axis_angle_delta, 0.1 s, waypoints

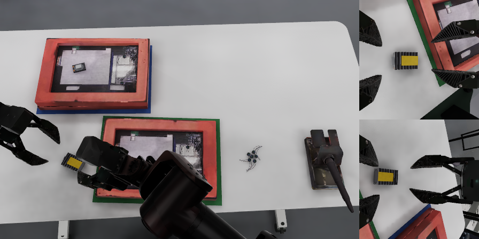R 382 217 60, 30 70 -65, 93 -37 3, 51. L 416 314 42, -20 -42 -89, -91 42 0, 51. Camera 161 -5 859, 39 -2 -92, -1 -100 2

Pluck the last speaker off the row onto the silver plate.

right position: -0.3 1.5 -0.8; rotation: 0.69 0.13 -0.71 4.9; gripper: 5.3
left position: 0.1 0.0 0.0; rotation: -0.01 -0.75 0.66 0.7; gripper: 5.2
